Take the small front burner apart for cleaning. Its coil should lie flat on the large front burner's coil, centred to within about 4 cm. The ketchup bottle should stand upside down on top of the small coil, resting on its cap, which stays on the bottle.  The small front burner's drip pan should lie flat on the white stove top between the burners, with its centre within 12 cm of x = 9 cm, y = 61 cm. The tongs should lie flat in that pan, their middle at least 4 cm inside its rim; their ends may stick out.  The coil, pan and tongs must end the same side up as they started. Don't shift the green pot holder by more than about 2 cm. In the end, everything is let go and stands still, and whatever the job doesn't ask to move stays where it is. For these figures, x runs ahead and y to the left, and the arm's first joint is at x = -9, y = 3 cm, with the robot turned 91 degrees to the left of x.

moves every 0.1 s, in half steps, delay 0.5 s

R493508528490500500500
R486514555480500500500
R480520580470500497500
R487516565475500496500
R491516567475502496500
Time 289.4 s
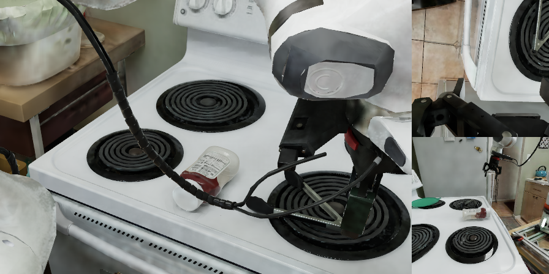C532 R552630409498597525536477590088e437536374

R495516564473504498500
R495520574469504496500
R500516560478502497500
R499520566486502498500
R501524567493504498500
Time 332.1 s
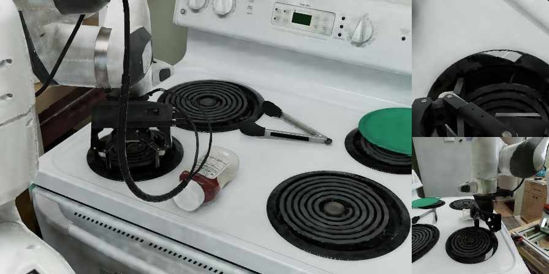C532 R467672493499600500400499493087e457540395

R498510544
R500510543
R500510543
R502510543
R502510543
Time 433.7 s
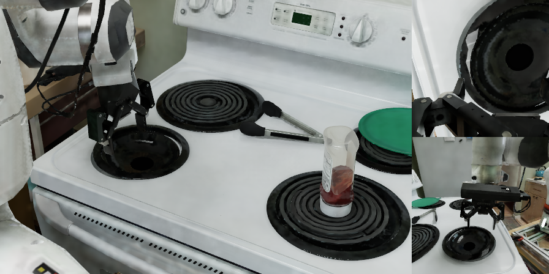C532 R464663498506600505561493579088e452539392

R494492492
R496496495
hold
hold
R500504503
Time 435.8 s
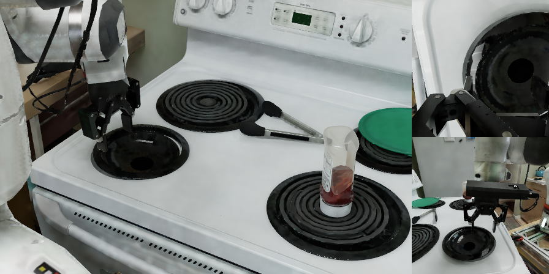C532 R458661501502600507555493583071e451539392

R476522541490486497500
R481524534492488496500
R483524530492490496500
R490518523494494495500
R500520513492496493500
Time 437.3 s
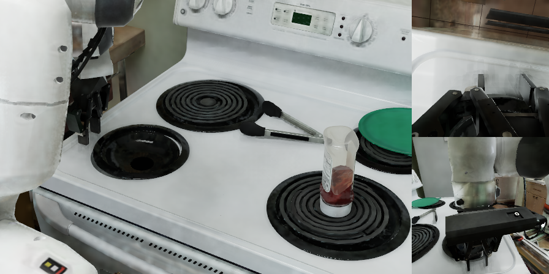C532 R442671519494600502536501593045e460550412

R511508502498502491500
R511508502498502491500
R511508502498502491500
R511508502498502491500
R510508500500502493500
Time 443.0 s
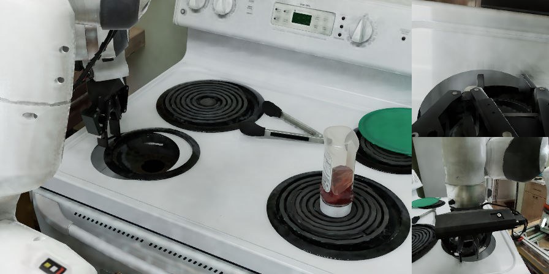C532 R452672519499600502540499592046e462550413

R493500500
R493500500
R490490503
R485482504500496500500
R477476480500480503500
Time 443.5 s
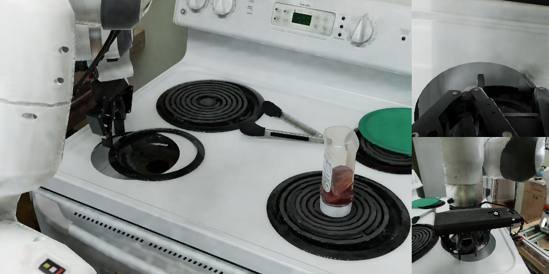C532 R454672519499600502540499591046e462550412

R472470456500466503500
R475468454500468503500
R477468437500468503500
R481470432500468503500
R485470431501470504500
R486472435501472504500
R488472451504480505500
R488478464504478505500
R487486472505474506500
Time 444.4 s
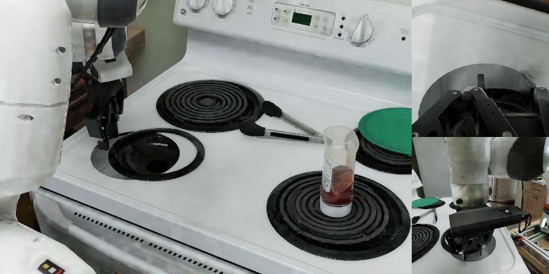C532 R452672515500600500526500597046e461549411

R486492481505478506500
R486496485505486506500
R487496490506492505500
R486496491506496505500
R487500490505496506500
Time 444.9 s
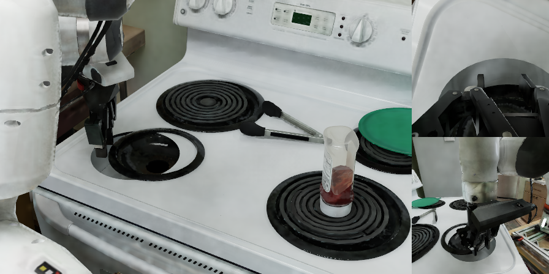C532 R451671508500600498511502599046e459546406

R487502490504496505500
R487502490504496505500
R487504490504496505500
R487504490504496505500
R487504490504496505500
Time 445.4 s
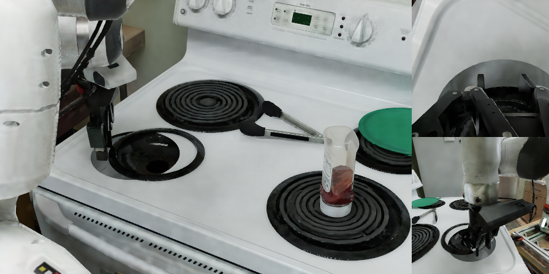C532 R451672507499600498505502600046e460545406

R487504490504496505500
R487504490504496505500
R487504490504496505500
R487504490504496505500
R487504490504496505500
R487504490504496505500
R487504490504496505500
R487504490504496505500
R487504490504496505500
R487504490504496505500
R487504490504496505500
R497500492504498505500
R506494498504500505500
R510496497504502505500
R515496496504502505500
R516496495504502505500
R516496495504502505500
R518496494504504505500
R522496493504504505500
R524496492504504505500
R524496492504504505500
R523496490504504505500
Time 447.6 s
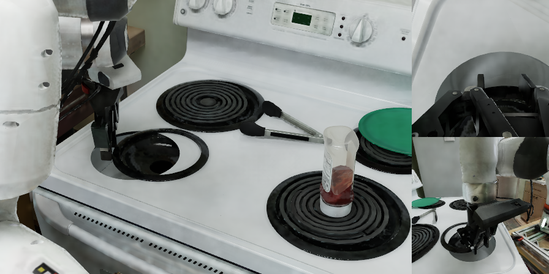C532 R453672507499600498506502600046e460545405

R523496490502504506500
R522496489502504506500
R522496489502504506500
R522496489502504506500
R520496487502504506500
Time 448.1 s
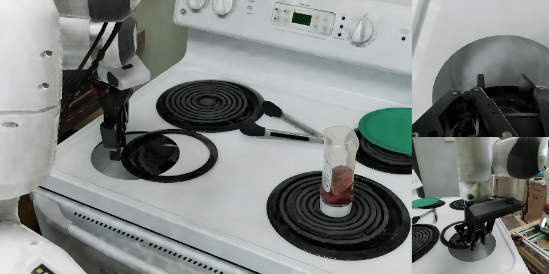C532 R458672507499600499510501600046e461545405

R522496486502504506500
R522496486502504506500
R521496484502504506500
R521496484502504506500
R521496484502504506500
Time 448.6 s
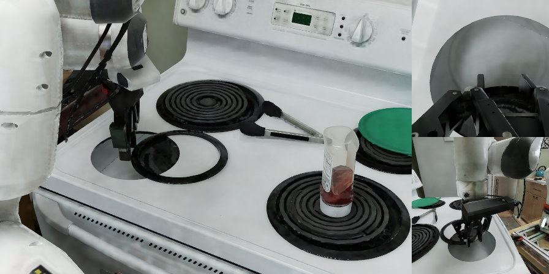C532 R463672507500600499513501599046e462546405

R500500500500500500500
R500500500
R496500501
R496500501
R497498492501508504500
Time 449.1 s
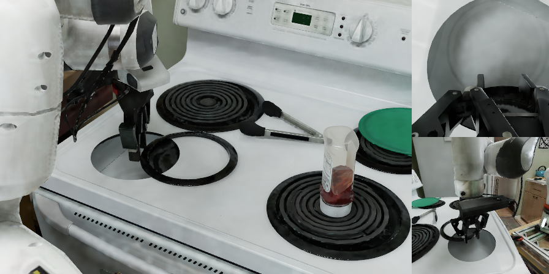C532 R468672506500600499516501599046e463545404

R500494483502518506500
R501494482502526506500
R504494482502530506500
R508496481502528506500
R513496480504526505500
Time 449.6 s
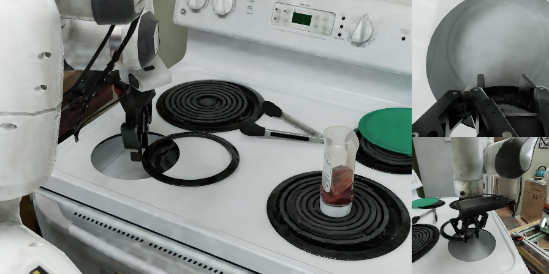C532 R469672506500600499516501599046e463546404

R514496479502520503500
R517496480502514503500
R519496478502508503500
R519496478502506503500
R520496477502504503500
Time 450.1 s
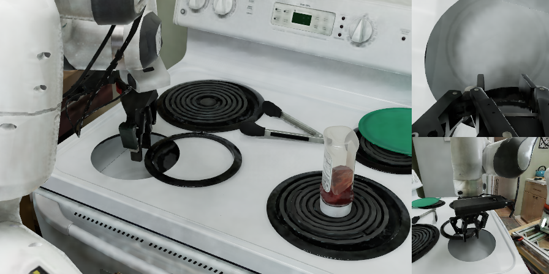C532 R470672506499600500529501596046e463545404

R500500500500500500500
hold
hold
R496500501
R500496500502502503500
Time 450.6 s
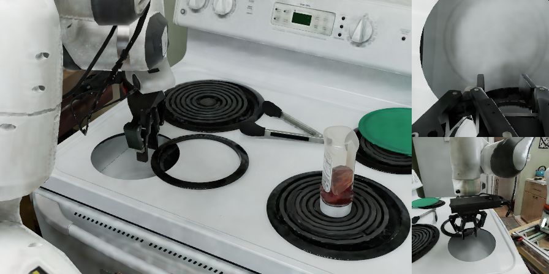C532 R473672506499600500535500594046e464545404

R503494500502504506500
R509494498502504506500
R513496498502504506500
R518496497502502506500
R519496496502502506500
R521496494
R522496493
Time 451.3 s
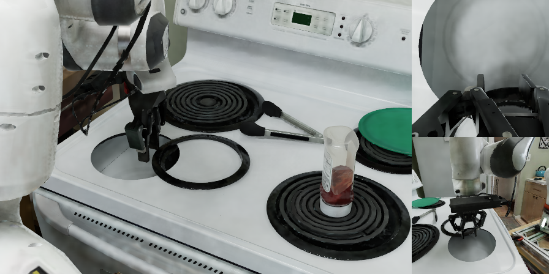C532 R474672506499600500535500594046e464545404

R524496492
R524496492502498506500
R523496490502498506500
R523496490502498506500
R522496489502498506500
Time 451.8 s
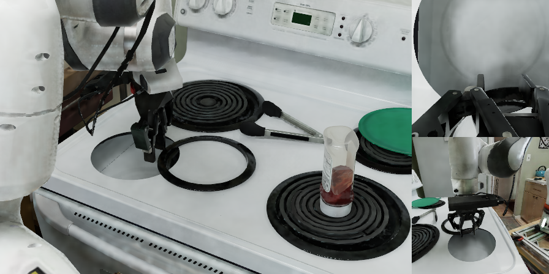C532 R477672506500600500536500593046e465546404

R523496488502498506500
R523496488502500506500
R523496488502500506500
R522496486502500506500
R522496486502498506500
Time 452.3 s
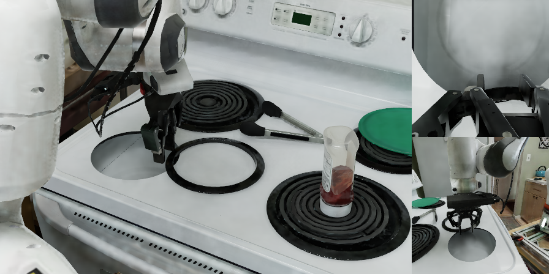C532 R482672505500600500536500593046e466546403

R518496487502498506500
R515496486502498506500
R504486489502496506500
R498478491502494506500
R492454493502488506500
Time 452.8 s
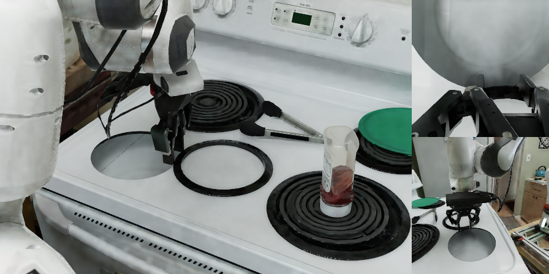C532 R486672504500600500537500593046e467546403

R488430494502480506500
R488432494501484504500
R490440493501488504500
R487456490501494504500
R487468490501496504500
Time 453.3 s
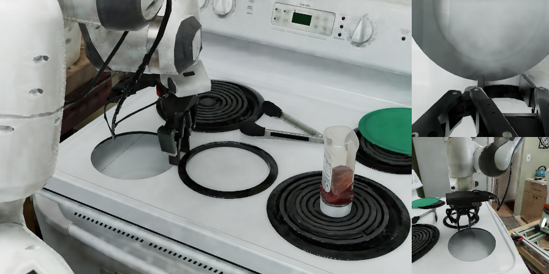C532 R489672503499600500535500594046e467546402

R487474490502496506500
R487474490502498506500
R490476490
R496482491
R496490491
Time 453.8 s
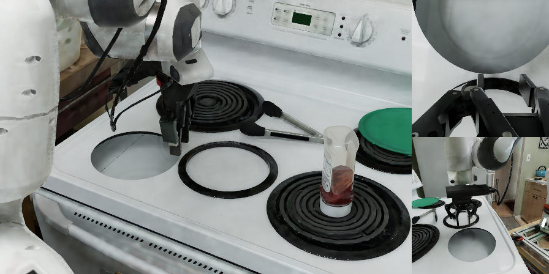C532 R489667504500600500529500596046e465544401

R497500492
R499504496
R500506500
R502504503
R501502504
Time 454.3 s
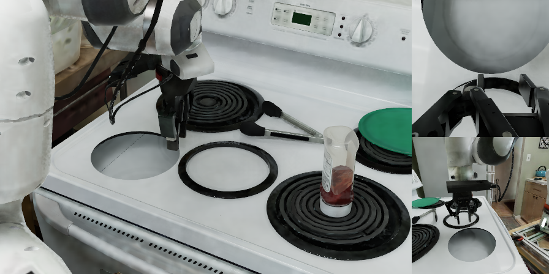C532 R488663503497600501528500596046e464543399

R502502506
R502502506
R502502506
R502502506
R502502506
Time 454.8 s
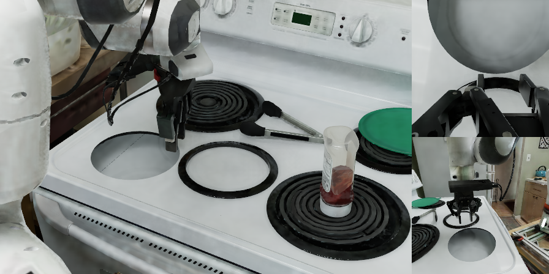C532 R487663502497600500528501596046e464543398

R528488514502498499511
R553476520500496497511
R570466527500494497509
R584464529498492497511
R590466527495492496511
R588470527493492498509
R593476527492490496506
R596480528492490496506
R593484527492490496505
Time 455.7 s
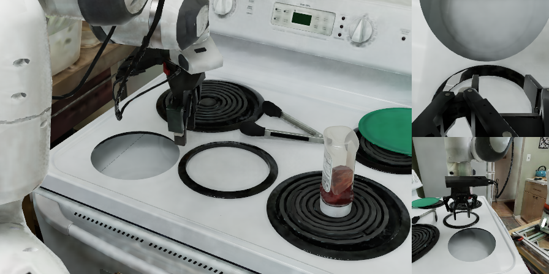C532 R493660504498600503527498596057e465543398

R596490528493490498504
R600492530493490498500
R599496528492490499500
R602496529490490497505
R600498530490492497505
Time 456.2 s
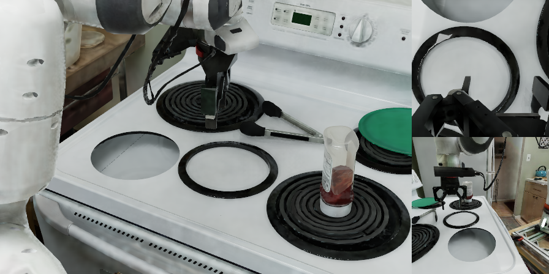C532 R508653509499600503523497597074e470546400

R594498529492492496500
R572500523493494498500
R564502519493494498500
R558502514492494496500
R553502510492494496500
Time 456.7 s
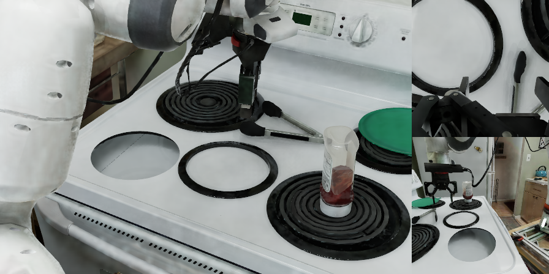C532 R524650513498600503518497598081e478551405

R549502508492496496500
R544502505492496496500
R540504503492496496500
R537504502492496496500
R534504502491496494500
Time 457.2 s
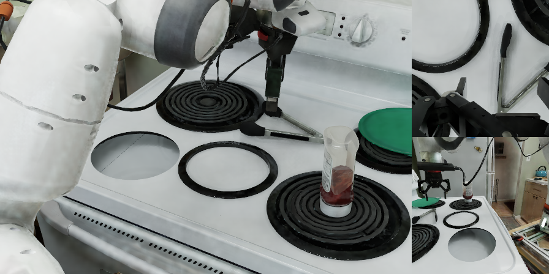C532 R535649518498600504515497599083e484557410

R534504499491498494500
R532506499491498494500
R525506496492498496500
R519506496490498497500
R515506494489498496500
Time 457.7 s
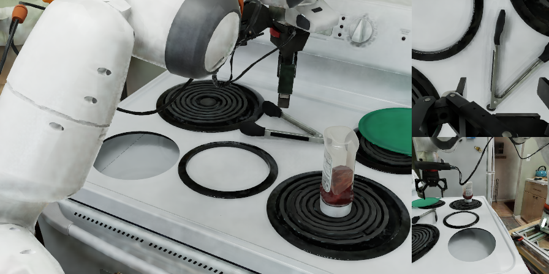C532 R541648519498600504513496599083e486560412

R514506495491498494500
R511508494491498494500
R511508494491498494500
R509506496492500496500
R507504500
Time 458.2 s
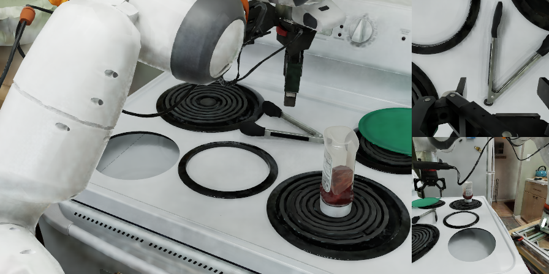C532 R543648520497600504513497599083e488563413

R506502501
hold
hold
hold
hold
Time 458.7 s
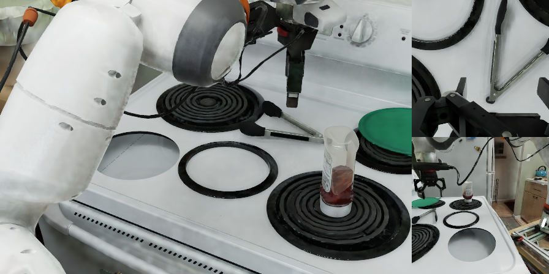C532 R544649519499600501512499599083e488564414

hold
hold
hold
hold
hold
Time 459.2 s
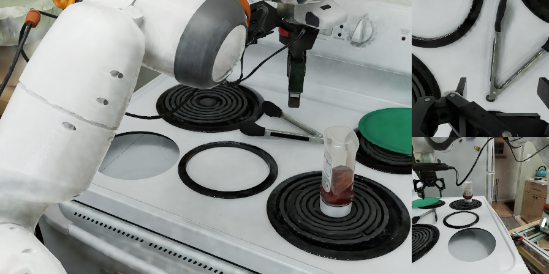C532 R545649520499600499512501599083e488565415

hold
R493530498500502500483
R490560497500504500483
R487580500502504499485
R494592505503504498482
R499596506503502498486
R502580506503500498489
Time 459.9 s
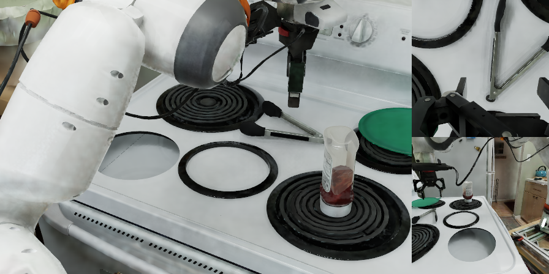C532 R545649520499600499513501599082e488565415

R505566506
R505546506506500498500
R505534506506500498500
R505522506505500496500
R505516506505500496500
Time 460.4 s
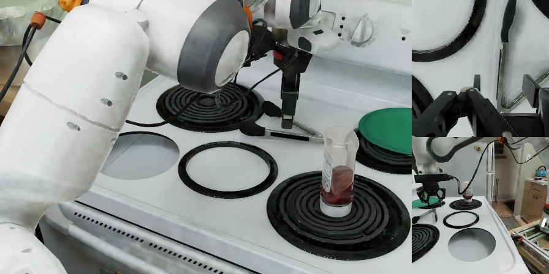C532 R543662519498600497515503599052e489567416

R505512506505500496460
R503510508505500496460
R503508508506500498460
R503508508506500498461
R505508506506500498471
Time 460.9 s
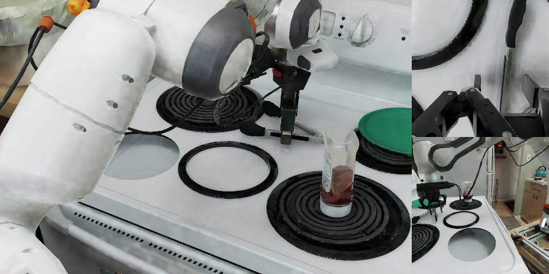C532 R543670519498600497515503599052e491569418

R505508506506500498481
R502508503503500498490
R500508500502500499490
R499506496500500500491
R498506494
